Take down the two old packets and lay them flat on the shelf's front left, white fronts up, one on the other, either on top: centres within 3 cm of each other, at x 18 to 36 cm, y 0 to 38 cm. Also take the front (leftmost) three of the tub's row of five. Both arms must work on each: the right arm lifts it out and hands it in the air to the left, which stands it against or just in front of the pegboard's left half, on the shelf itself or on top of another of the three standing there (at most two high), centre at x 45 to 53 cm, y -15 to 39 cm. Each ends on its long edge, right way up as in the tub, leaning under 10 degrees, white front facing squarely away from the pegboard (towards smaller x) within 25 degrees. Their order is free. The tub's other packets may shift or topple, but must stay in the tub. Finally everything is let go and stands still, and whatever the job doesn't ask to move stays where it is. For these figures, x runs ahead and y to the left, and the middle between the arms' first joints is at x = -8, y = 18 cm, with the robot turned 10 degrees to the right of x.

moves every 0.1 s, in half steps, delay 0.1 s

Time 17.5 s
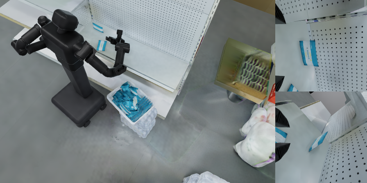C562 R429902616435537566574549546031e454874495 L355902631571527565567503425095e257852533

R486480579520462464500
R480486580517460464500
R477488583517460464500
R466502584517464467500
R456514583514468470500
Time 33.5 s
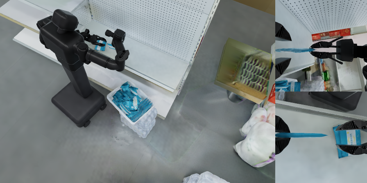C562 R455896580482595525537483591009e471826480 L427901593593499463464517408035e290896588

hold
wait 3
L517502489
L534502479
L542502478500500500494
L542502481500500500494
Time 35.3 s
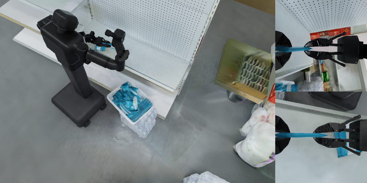C562 R455895580482595526537482591009e471826480 L440901587593499463464517408009e299898590

hold
hold
R500500500500500500516
R501500498500500500516
R506472492500500500513
R511444483500500500506 L500494503
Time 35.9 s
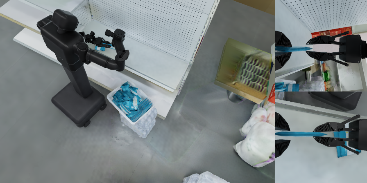C562 R455894580482595525536483591020e470825478 L439902586593500463463517409009e300898591

R523434460501512498500 L520498535497496503492e514496530
R531438435503522500500 L539504569495492506492e532496543
R539472407504536501500 L549508591497490510492
R543502390506548500500 L555506596494488513492
R539518379504554501500 L557500600494488510492
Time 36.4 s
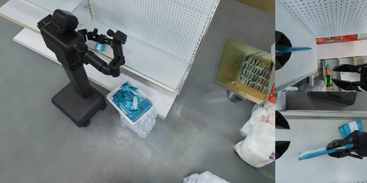C562 R464883561490594533558479579023e457822459 L448905602595506469468510406009e307897598

R536522379505552504500 L557502600494490510492
R539526379505552504500 L556506602493488512492e559478557
R539528379505552504500 L557502600494488510492e559472560
R538534380505552504500 L547512584498492512492
R538540380505554504500 L540516570496494507492
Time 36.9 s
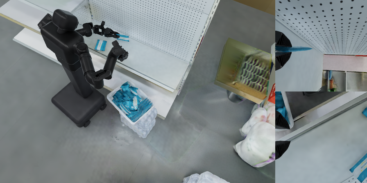C562 R475888533504592539586477546023e431822437 L460907624596514476476502403009e320893608

R538548380503552505500e402518470 L525526547
R539552382503552505500e416524479 L513534534
R540556387505552504500 L506532515e509488521
R539560389505550504500 L503520505e500488521
R537568390505550504500 L502510501
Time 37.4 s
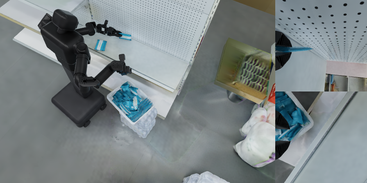C562 R487901501522591537598478496023e408827430 L465915633596516478478500403009e328890613

R537572390506550502500
R535576393505548504500
R535578396505546504500
R535578399505546504500 Le493492518
R535578396505546504500 Le493490520
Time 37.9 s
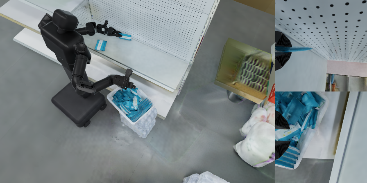C562 R498919474535590528587480455023e402837431 L465915633596515478478499402009e328889614

R531586404506542502500
R528598411506540502500e505570519
R517602436503530503500
R512600458503520503500
R504594477503512503500
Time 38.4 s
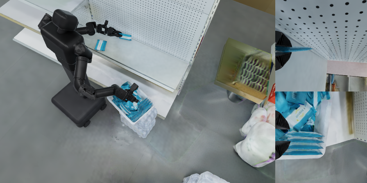C562 R505942455541589520570483431023e403851435 L465915633596516478478500403009e327888616

R502590486500508503500 Le493490518
R498556496 Le494492516
R496520499
hold
hold
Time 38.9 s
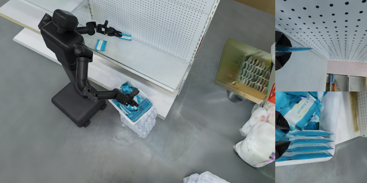C562 R505953453541589519568484428023e406857438 L465915633596516478477500403009e327887618

hold
hold
hold
hold
hold
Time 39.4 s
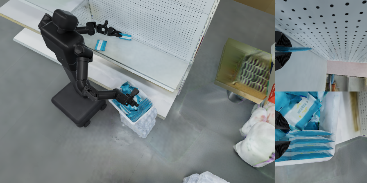C562 R505953453541589519568484428023e406858438 L465915633596516478478500403009e327887618

hold
R498524499 L499500502502500501516
R498546499498498499500 L497500500502500501516
R499554502 L478498505500500500513
R500550503 L462490508500500497506
R504542508 L452492514
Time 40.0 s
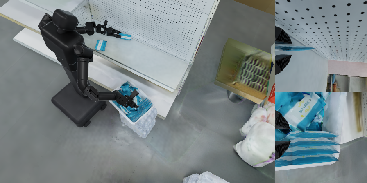C562 R505963453541589519569483429023e408861440 L461916634596517478478500402023e323887619

R505538512 L451490511
R515520523 L472492505
R518508528 L493494502
R523500532 L503490497
R521502534 L503490500
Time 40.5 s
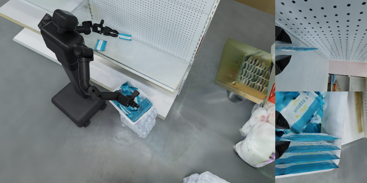C562 R508968457541589518568483429023e412865443 L454916635596517478478500402024e316887620

R515500523502500501476 L503492500
R505498509502500501476 L503494500
R500500503502500501484 L503494500
R500500503502500501492 L503494500
R499500502500500500492 L500496500
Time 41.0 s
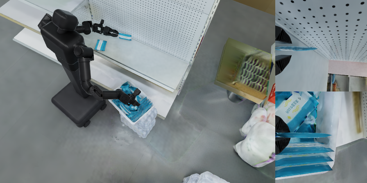C562 R510968460541589519569483429008e414866444 L454915635596516478478500402024e316887620

R500500503500500500492
hold
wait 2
R497466503 L495492472500500500510
R495432506 L487484444500500500510
R498402509 L476480420500502500508
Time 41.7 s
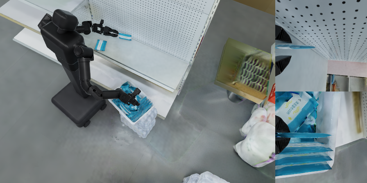C562 R509962461540590519568484429008e412862442 L454913630596516479479501402031e313888619

R499390504 L470482412501504498500
R498384509500496497492 L462480411502508494500
R493386515500492497492 L454480415504508493500
R479388535497480497492 L445480422506510490500
R468390551495470496492 L441480424507512485500e444504474
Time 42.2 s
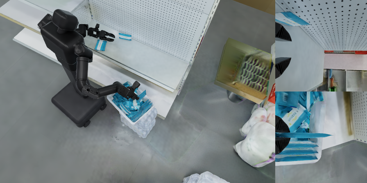C562 R505935465539590521573484434008e406850435 L444906610596511474474505404034e300889615

R459398567495460496492 L437484432507514485500e445502472
R453404575494454498492 L435484435507514485500
R450406578494450498492 L438484443507512485500
R450406578494450495492 L442486441506512487500
R449412583494450495492e495454493 L466496463504506493500
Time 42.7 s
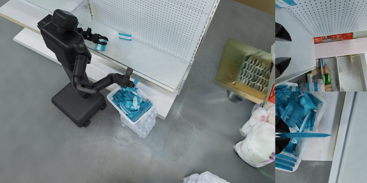C562 R492910486529590533593481470008e403834431 L428901594593499464465517408034e289889611

R448418590493450496492 L489502485
R452430598493448496492 L498502496
R453440606494446495492 L498502496
R453456612495446496492 L498502496
R453464615494444498492 L498502496
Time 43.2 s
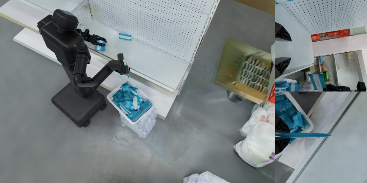C562 R480895509515591538597479512008e410826431 L427901593593498464464517408034e286888610

R454476618494444498492
R455484622495446496492
R456494625495448496492
R458500624495448496492
R461508624494448498492
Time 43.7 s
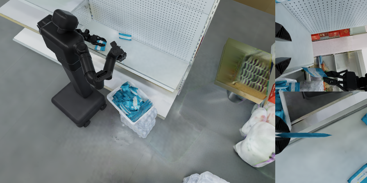C562 R466891544496593536576480561008e441824444 L427901592593499463464517408034e286888610

R464514624494450498492
R462522623496452499492
R464524621496452499492
R473522600496460499492
R479518581497468497492
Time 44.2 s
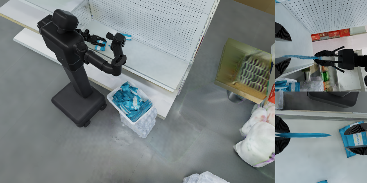C562 R457895575483595527543482589008e466824470 L427901592593499463464517408034e286888610

R492512543498484499492
R500504513
hold
hold
hold
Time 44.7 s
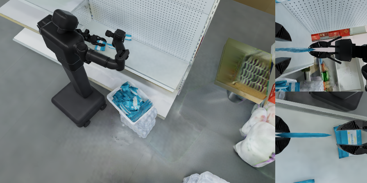C562 R455897580482595525536482592008e471824480 L427901592593499463464517408034e287889609

L515500492
L530502480
L541500477500500500495
L542500481500500500495
L543498483
L541500485
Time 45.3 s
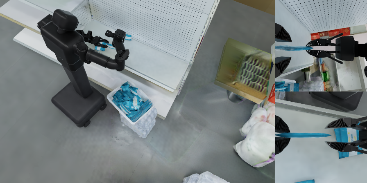C562 R456897580482595525536482592008e471824480 L436901587593499463464518408030e293891608

L524500494500500500471
L508500499500500500471
L502500501500500500480
L502500501500500500492
L502500501499500502492
